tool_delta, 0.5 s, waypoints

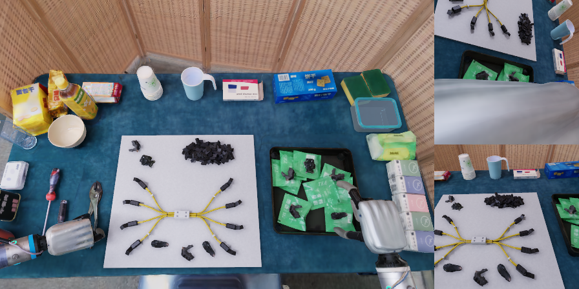R 293 638 89, -58 71 40, -1 -50 87, 100, tips -29 63 140, -36 153 138, -48 81 99, -53 75 77, -67 75 62. L -388 821 45, -6 98 19, 100 4 9, 41, tips 0 87 125, 16 123 148, 21 86 90, 34 80 75, 51 84 68. Camera 840, 0 93 37, 100 0 0

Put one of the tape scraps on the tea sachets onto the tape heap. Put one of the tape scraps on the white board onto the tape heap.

L506498476501500500507t500500500i500500500
